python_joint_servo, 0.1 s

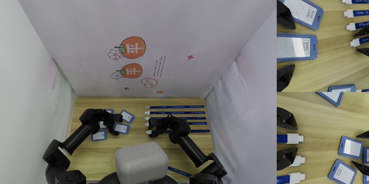R joints -19 -31 38 -100 21 29 72, 385 -87 15, -2 50 -87, 100 4 0, 43. L joints -34 39 -53 -84 -8 14 -69, 414 118 7, -11 -49 -86, -98 22 1, 85. Camera 44 11 1279, 46 -1 -89, 0 -100 2
right.servo_j([-0.327, -0.548, 0.668, -1.737, 0.373, 0.513, 1.252])
right.gripper.move(0.043)
left.servo_j([-0.600, 0.680, -0.918, -1.468, -0.140, 0.246, -1.198])
left.gripper.move(0.085)

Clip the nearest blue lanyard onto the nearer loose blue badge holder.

right.servo_j([-0.324, -0.547, 0.667, -1.738, 0.373, 0.518, 1.247])
right.gripper.move(0.011)
left.servo_j([-0.597, 0.681, -0.918, -1.469, -0.141, 0.245, -1.196])
left.gripper.move(0.054)
